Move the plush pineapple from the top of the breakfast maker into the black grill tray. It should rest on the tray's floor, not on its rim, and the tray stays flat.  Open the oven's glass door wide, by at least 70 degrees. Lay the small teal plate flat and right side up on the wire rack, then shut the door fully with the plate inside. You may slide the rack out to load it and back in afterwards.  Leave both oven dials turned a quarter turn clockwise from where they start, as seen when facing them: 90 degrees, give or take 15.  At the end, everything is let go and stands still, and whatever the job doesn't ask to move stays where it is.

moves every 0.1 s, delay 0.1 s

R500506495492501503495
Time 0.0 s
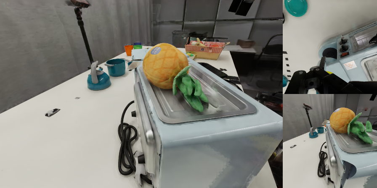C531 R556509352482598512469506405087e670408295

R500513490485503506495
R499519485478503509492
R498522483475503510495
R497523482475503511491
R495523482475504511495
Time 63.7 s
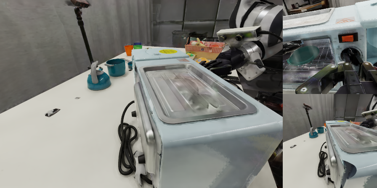C531 R539550358408521467473525593013e600421345

R501499497450510483490
R500499496443512481490
R500499496436513479490
R501498496451510484490
R501498496448510483490
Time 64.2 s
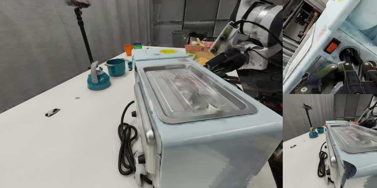C531 R539550359408521467499583556013e601421345

R501498496442512481490
R501497496455509485490
R501497496472505491490
R501497496486501496490
R501497496493500498490
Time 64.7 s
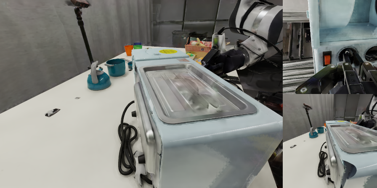C531 R539550359408521468520598506014e601421346

R501497496497499499490
R501497496
R501497496
R501497496
R501497496
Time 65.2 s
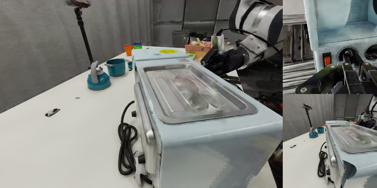C531 R539550359408521467522597501014e602421346

R501497496
R501497496
R501497496
R501497496
R501497496500499501525
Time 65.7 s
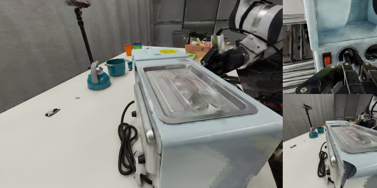C531 R539550359408522467523597502014e602420346

R501497496500499501525
R501497496500499501525
R499497504500502501517
R499498509500503501508
R499499509500503501500
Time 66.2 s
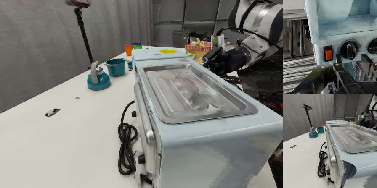C531 R539550355409522463522597502039e603420346

R500500509500503501500
R500501508500503501500
R499501507500503501500
R499501505
R499502502
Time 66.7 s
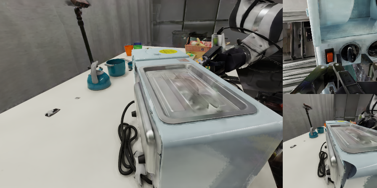C531 R539549357409521465522598502039e603420346

R499502500
R508501503
R516499507
R524498509507498502500
R529497508513496504500
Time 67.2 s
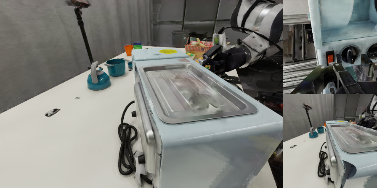C531 R540549359408521468521598501039e603420346

R523497503534490511500
R515498498552486517500
R508499493562483520500
R505500491549485516500
R504500491553484517500
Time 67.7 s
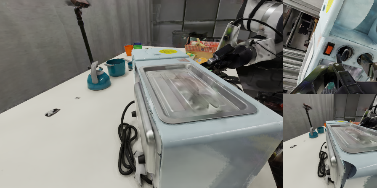C531 R546548363407520469503588548039e605420348

R504500491559483519500
R504501492565482520500
R504502492551485515500
R502516491539488511492
R500530491530489509492
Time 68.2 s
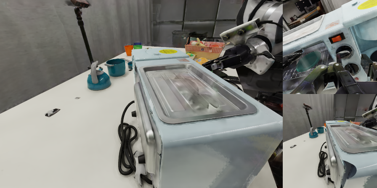C531 R546547363407520469478536591038e605420348

R500530491520492506494
R497537494518493505500
R494539496517493504500e478532522
R493538497516494504500e480532521
R494529498512495504500
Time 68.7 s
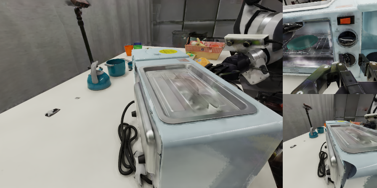C531 R546556361408521468469509595031e599426352

R491521497507496502500
R488514497504497501500
R485509496503498501500
R486507495
R488508494
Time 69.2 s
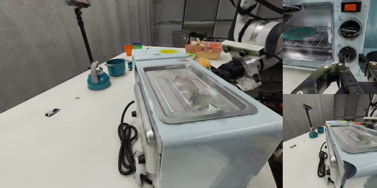C531 R543561360408520467467501594031e596431354

R489509494
R489510494
R489511493501498498500
R491511494502497498500
R494511494502497498500
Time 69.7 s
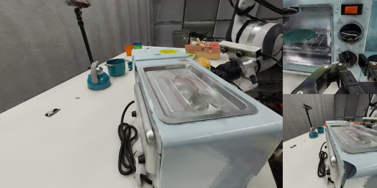C531 R540561359407519468467501594031e595431354

R496511496502498498500
R497510496502498498500
R497510496502498498500
R497510496502498498500
R497509497501498498500
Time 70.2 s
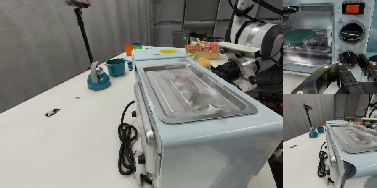C531 R539561359407519467467500594031e594432354

R498507498
R499504499
hold
hold
hold
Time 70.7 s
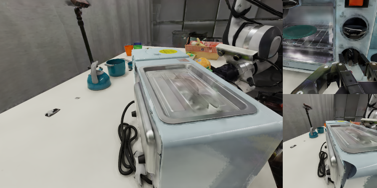C531 R538563358408521466465500594031e593433354

hold
R500499500500500500468
R500499500500500500468
R500499500500500500471
R500499499500500500481
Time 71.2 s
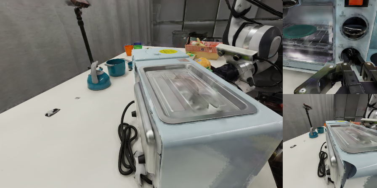C531 R538564358408521466465500594016e593433354

R500499500500500500485
R500499500500500500485
R500499500500500500485
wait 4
R500499500479505492490
R500499500457510485490
R500499500441513479490
R500499500453510483490
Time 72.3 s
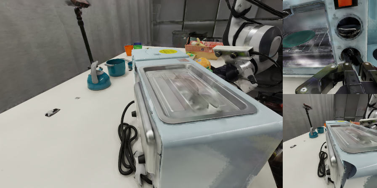C531 R539564358408521466471524593014e594433354

R500499500448511482490
R500499499441513479490
R500498499435514477490
R500498499449510482490
R500498499447510481490
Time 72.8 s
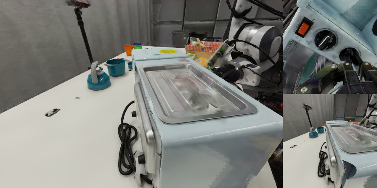C531 R539564358408520467498582557013e595433355

R500498499440512479490
R500498498453509483490
R500498498471505489490
R500497498485501494490e510495503
R500497498492500497490e509496503
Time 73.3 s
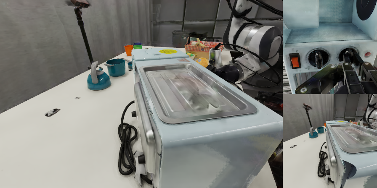C531 R539564358408520467519598507014e596432356

R500497498495499498490
R500497498497499498490
R500497498
R500497498
R500497498
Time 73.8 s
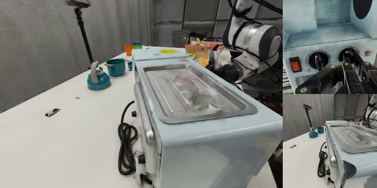C531 R539564358408521467522597501014e598432357

R500497498
R500497498
R500497498
R500497498
R500497498500499502525
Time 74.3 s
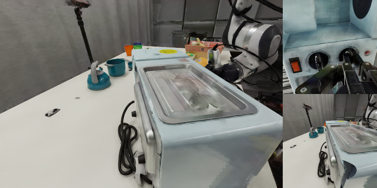C531 R539564358408522466523597502015e598431357

R500497498500499502525
R500497498500499502525
R499498502500501502517
R499499503500502501508
R501502504
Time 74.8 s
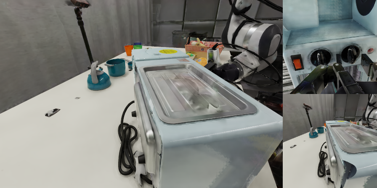C531 R538563357409521464522598502040e598431356

R501502504
R501502504
R501502504
R501503504
R501503503
R501503501
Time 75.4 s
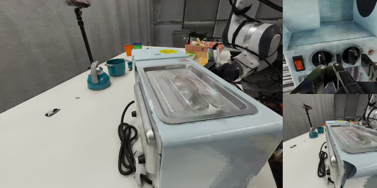C531 R538562358409521465522598502040e599431357

R514500505
R524498507
R524497507
R534485508500498501510
R541474509501497501510
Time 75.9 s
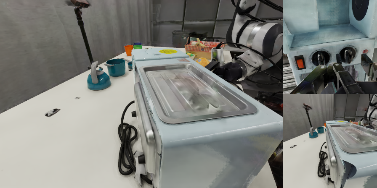C531 R543562361408521468522597500041e600430357

R533475506501497501507
R521479503
R509485497
R502491492500496499500
R501494491500496499500
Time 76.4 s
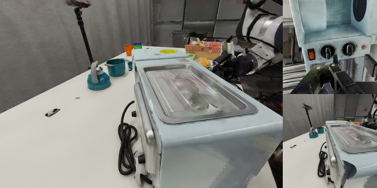C531 R552557365407520469521598501050e605427358

R500496494500497499500
R500498497
hold
R501502500
R501503501
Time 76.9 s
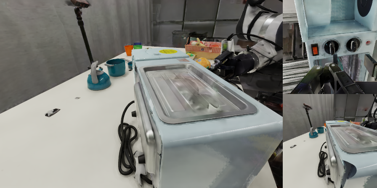C531 R552555363408520466520598501050e606426357

R501503501
R501503501
hold
hold
hold
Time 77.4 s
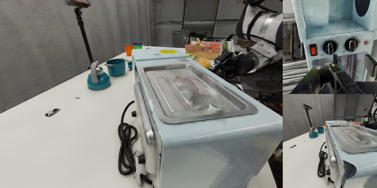C531 R552556363408521466522598502050e606426357

hold
hold
hold
hold
hold
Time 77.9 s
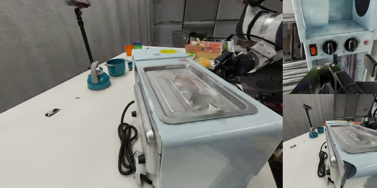C531 R552556363408521466522598502050e606426357

hold
hold
hold
hold
hold
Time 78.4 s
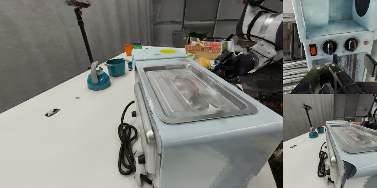C531 R552556363408521466522598502050e606426357

done
